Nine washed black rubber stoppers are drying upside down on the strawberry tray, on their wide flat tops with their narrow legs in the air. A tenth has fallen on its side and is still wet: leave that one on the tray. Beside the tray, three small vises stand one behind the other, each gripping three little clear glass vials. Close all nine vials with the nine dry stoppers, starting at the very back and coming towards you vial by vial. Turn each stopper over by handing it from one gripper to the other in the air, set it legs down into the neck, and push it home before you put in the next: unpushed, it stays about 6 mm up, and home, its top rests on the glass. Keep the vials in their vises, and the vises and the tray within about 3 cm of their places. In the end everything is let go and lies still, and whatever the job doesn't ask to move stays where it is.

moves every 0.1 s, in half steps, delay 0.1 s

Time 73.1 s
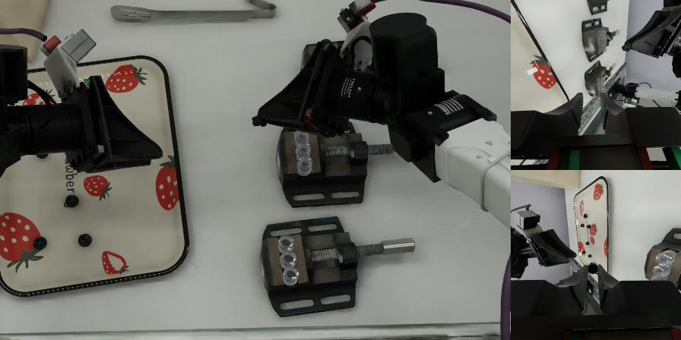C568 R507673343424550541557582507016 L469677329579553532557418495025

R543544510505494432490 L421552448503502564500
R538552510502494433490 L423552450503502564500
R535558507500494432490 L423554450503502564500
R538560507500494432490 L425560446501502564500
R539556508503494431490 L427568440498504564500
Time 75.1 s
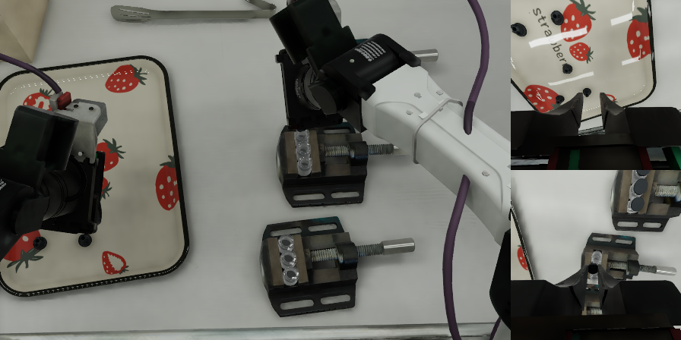C568 R519686348487588546598506517016 L447696316512590542599494486025

R503506502499498489490 L483524479491498508500
R503506502497498490490 L484524478491498508500
R502506501499498492490 L489522479491498505500
R501506498499498494490 L491516485492498504500
R502504497 L496508489
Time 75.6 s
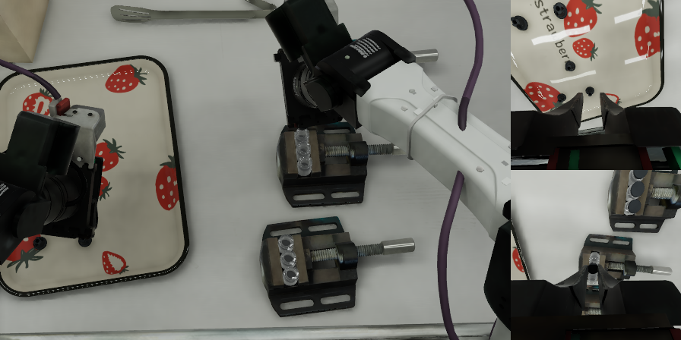C568 R520687348490588546598502518016 L445698315509591541599496488025

L496504492
L498502493
L498500496
hold
hold
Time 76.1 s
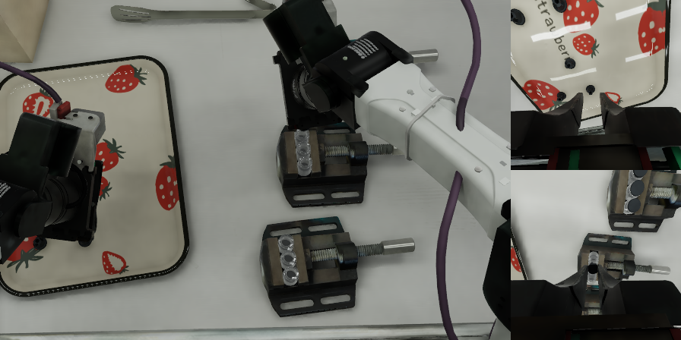C568 R520687348491588546598501518016 L445699314508592539599497488025

hold
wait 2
R498506499498500499490 L500508500497502500500
R500512497 L500516497493500502500
R500516497497500498490 L497524495490502503500
R500522497495500496490 L498528493489502504500
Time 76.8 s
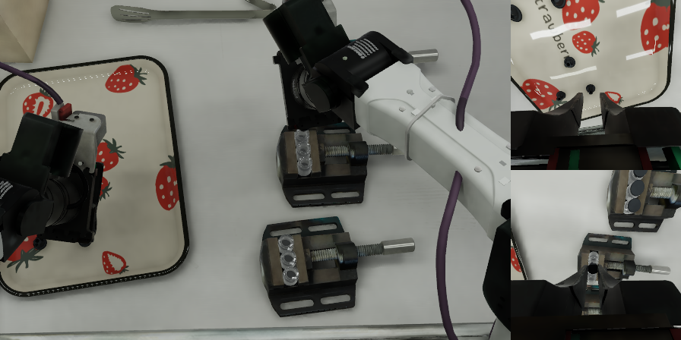C568 R520687348491588546598501518016 L444701313507593536599497488025

R500524497495500496490 L497526495490502503500
R500524497495500496490 L497526495490502503500
R500520497 L498520496493502502500
R498518499497500498490 L497516498494500501500
R498522499495500496490 L497510500
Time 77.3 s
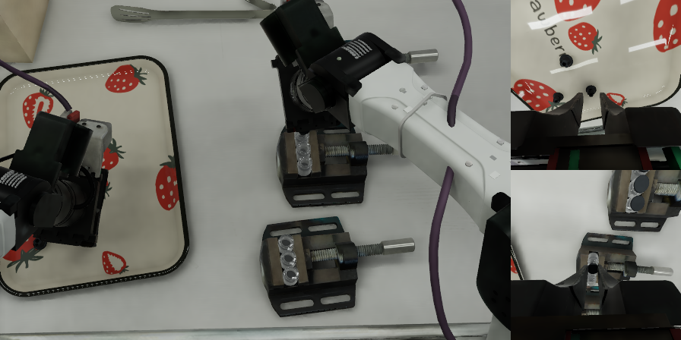C568 R520690348492590544598500518016 L444705311504596529599499488025

R498528499495500496490 L499506502
R500530500494500495490 L499504502
R500528500495500496490 L499502504
R507536491491500493490 L498502503
R513548480486500492490 L499502504
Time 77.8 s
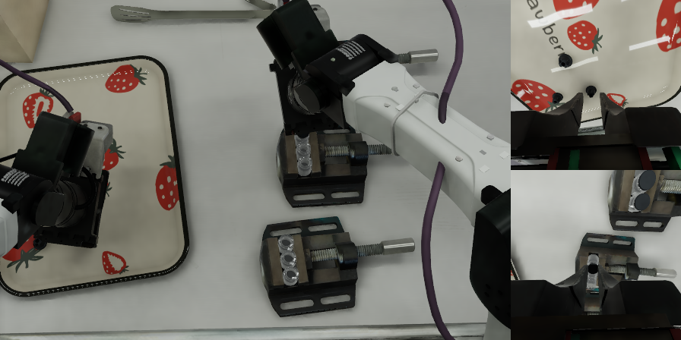C568 R520693348493591542598499518016 L444706311504596528599499488025

R519554472483500489490 L499502504
R526560464480500487490
R529568459478500486490
R532572456477500484490
R533576452475500483490
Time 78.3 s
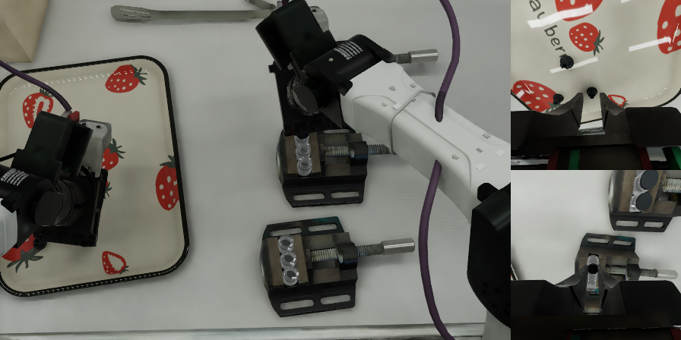C568 R520694348494591541598499518016 L444706312504596528599499489025

R535580449472500483490
R538586446471500482490
R540590442469500481490
R542594439468500480490
R544596438466500478490
R544596438466500478490
R544596438466500478490
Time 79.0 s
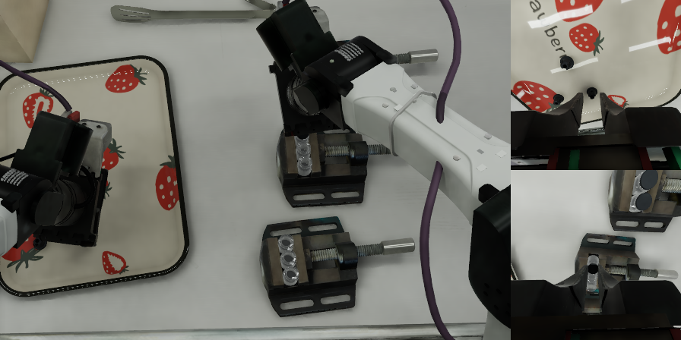C568 R520694348493590542598499518016 L444706312504596528599499488025

R544596438466500478490
R544596438466500478490
R544596438466500478490
R544596438466500478490
R544596438466500478490
R544596438466500478490
R531572453475500486490 L498500499500500500475
R522548469485500490490 L498500499500500500475
R522548469485500490490 L500500500500500500485
R511524483492500497490 L500498500502500501491
R501500498502500504490 L500498500502500501491
